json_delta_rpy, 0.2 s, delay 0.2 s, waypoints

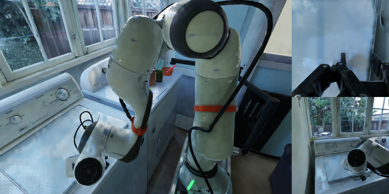R 444 137 27, 52 -47 -71, -84 -10 -54, 45. Camera 43 437 647, 35 -76 -55, -91 -42 0

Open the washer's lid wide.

{"arm": {"position": {"x": 21.0, "y": -0.8, "z": 29.3}, "rotation": {"roll": -11.8, "pitch": -6.4, "yaw": -7.6}}}
